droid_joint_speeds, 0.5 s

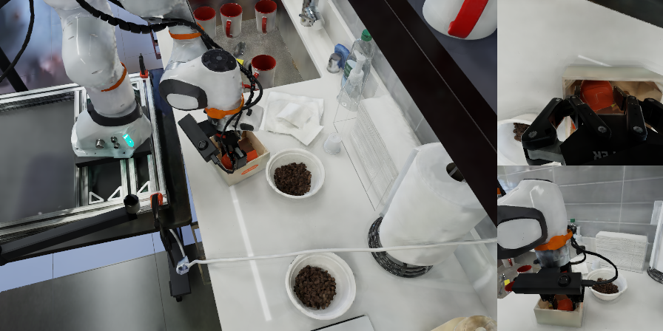R joints -1 0 -36 -170 -16 172 -42, 270 -187 35, 1 -7 -100, -32 94 -7, 58. Camera 181 -791 942, 12 53 -84, 97 -22 0

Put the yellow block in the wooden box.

[-0.14, -0.71, 0.10, -0.02, -0.44, -0.67, 0.31, 0.35]
